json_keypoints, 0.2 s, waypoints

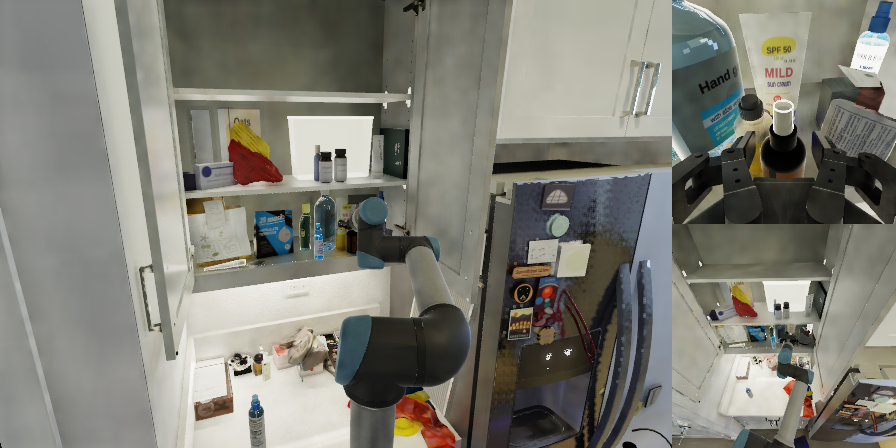R 654 -69 637, 89 -16 -43, -17 -98 0, 50. Camera -471 379 992, 91 -31 -27, -32 -95 0
{"arm": {"points": [547.1, -50.1, 688.4, 660.0, -34.1, 637.1, 647.8, -103.4, 636.8]}}

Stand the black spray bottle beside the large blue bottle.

{"arm": {"points": [558.6, -52.4, 689.3, 671.5, -36.6, 637.9, 659.2, -105.6, 637.5]}}
